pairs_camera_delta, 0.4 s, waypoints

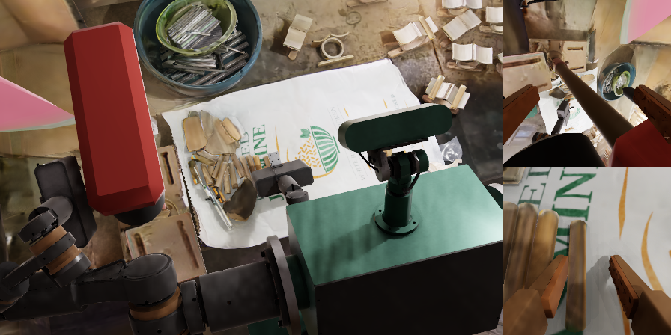R 58 0 1607, -16 -25 96, 96 -26 10, 30. L -308 42 1083, -6 -14 99, -25 -96 -15, 72. Camera 1524, 0 -35 -94

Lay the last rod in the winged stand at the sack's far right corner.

R: position x=-1 y=+1 z=+1 rotation rx=+0.0 ry=-0.2 rz=-0.4 grip=-25 | L: position x=+0 y=+0 z=+0
